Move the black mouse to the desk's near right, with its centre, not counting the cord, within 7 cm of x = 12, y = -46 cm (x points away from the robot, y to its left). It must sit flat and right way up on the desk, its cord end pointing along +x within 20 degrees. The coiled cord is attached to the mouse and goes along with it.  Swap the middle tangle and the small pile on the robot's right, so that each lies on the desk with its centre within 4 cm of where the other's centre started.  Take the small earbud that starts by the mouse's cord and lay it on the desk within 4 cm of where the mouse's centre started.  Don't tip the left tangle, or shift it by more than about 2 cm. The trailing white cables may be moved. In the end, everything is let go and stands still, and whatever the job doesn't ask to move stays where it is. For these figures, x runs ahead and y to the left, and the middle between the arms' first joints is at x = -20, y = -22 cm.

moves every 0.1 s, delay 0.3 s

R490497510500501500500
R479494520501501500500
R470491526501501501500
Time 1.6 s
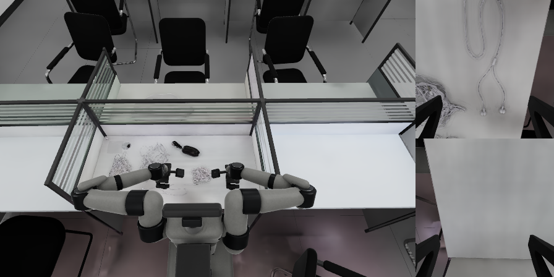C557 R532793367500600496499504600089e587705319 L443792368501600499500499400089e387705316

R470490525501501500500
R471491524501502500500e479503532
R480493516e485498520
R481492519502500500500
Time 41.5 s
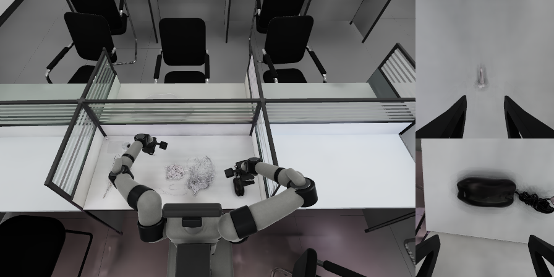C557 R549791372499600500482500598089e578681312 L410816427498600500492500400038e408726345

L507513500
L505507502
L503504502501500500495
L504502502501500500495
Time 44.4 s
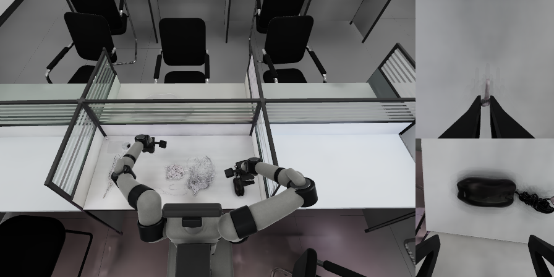C557 R549791372499600500482500598089e578681312 L410818428500600501501501400009e409727346

hold
L513500500499499500500
L527500501499497500500
L538499503500497500500
L547498506501499499500
L546496507502499499500
L529495507
L529496506501498499500
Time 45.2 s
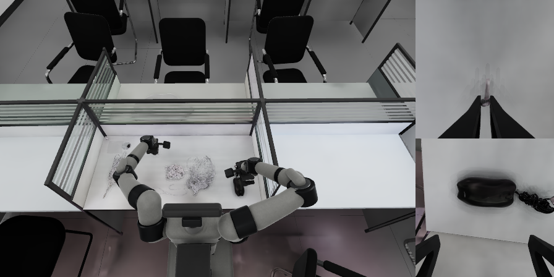C557 R549791372499600500482500598089e578681312 L417820426498600498507498400009e411728346

L533496506501497500500
L542497506501498500500
L533497505
L532496505502499499500
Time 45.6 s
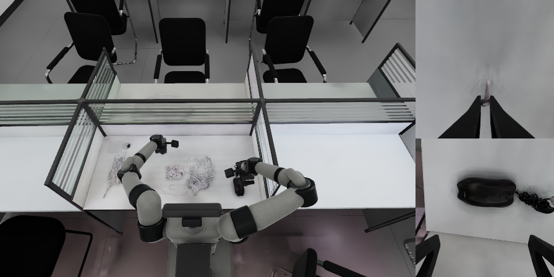C557 R549791372499600500482500598089e578681312 L429820428499600498511498401009e415729349

L533496505502497500500
L539496506501497500500
L534497505
L532496506502499500500
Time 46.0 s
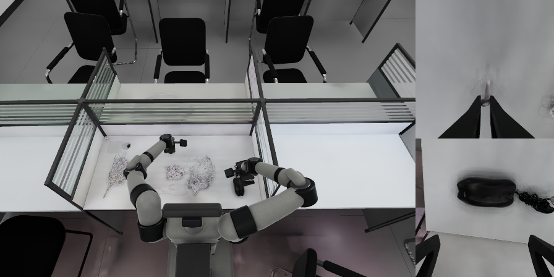C557 R549791372499600500482500598089e578681312 L442820428499600498514499401009e421731351

L529497506502497501500
L530498505501497501500
L533496505501499499500
L526500504
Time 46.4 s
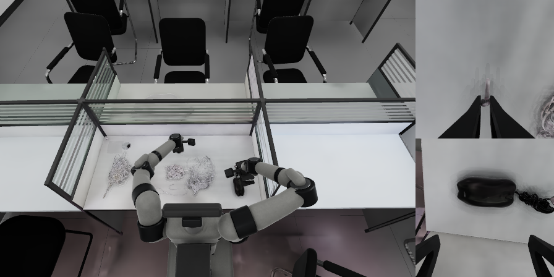C557 R549791372499600500482500598089e578681312 L454820429500600498518499402009e428732354

L516505504501498500500
L512507503
L512507501
L513504502
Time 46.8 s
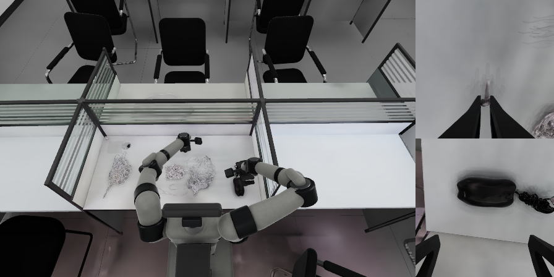C557 R549791372499600500482500598089e578681312 L464819431500600499520499402009e436733356

L509502503
L504503503
L503504503
L503504503
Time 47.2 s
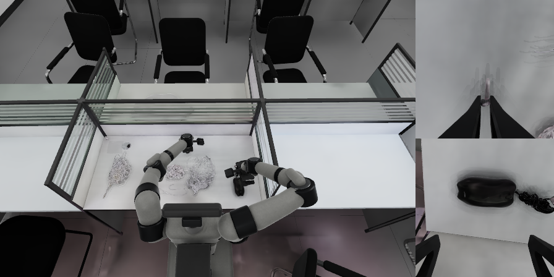C557 R549791372499600500482500598089e578681312 L467822431499600499522499402009e440734357

L504504502
L504504502
L503502502502500500522
L503500502501500500522
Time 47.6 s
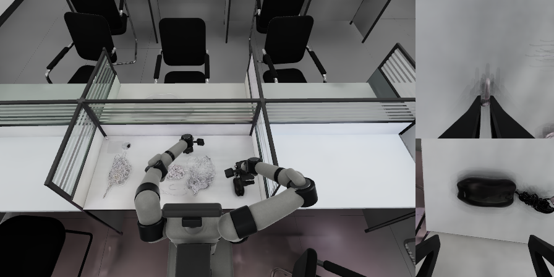C557 R549791372499600500482500598089e578681312 L467824431499600499522499402009e442735357

L502499502501500500513
L503498503
L502498503
L502498502
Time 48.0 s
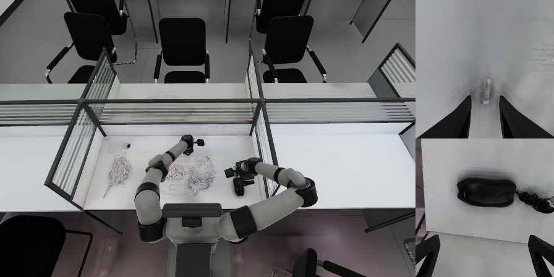C557 R549791372499600500482500598089e578681312 L468825431499600499522499402029e442736357

L502499502
hold
L502499501
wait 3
L499486500
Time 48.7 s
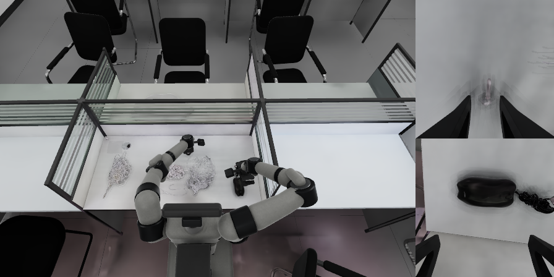C557 R549791372499600500482500598089e578681312 L468825431499600500522500402029e442735357

L499471499
L492469489500500500515
L480473481501499501515
L474484475500498502508
L473491473499498502517
L476492471499499501517
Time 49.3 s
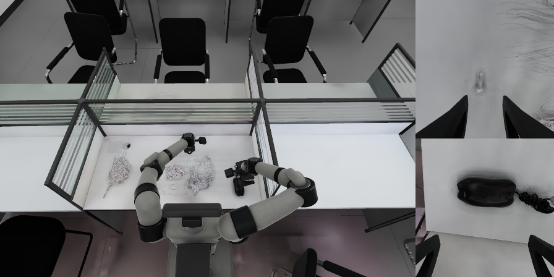C557 R549791372499600500482500598089e578681312 L470815428501600501520501402039e435732356

L477490471500499500509
L476490471500499501517
L475492471500499502517
L479493473500499501510
